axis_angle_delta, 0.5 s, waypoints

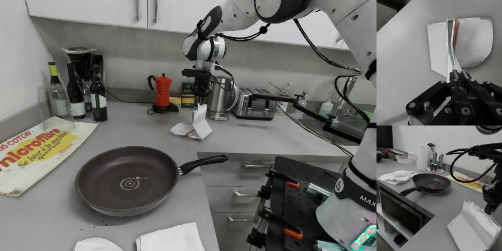R 559 -438 168, -3 0 -100, 99 -14 -4, 9. Camera 270 465 463, 32 -85 -41, -92 -39 9

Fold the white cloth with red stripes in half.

position: 4.0 -1.3 -4.1; rotation: 0.42 0.90 -0.11 0.8; gripper: 0.0
